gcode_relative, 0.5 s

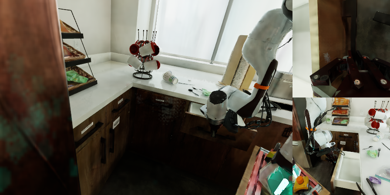R 309 -165 -117, -1 -53 -85, -40 78 -48, 14. Camera 152 653 389, 61 -67 -42, -69 -71 12

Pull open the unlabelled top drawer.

G91 G1 X1.0 Y-2.3 Z0.2 A-0.1 B0.0 C0.1 S30.0
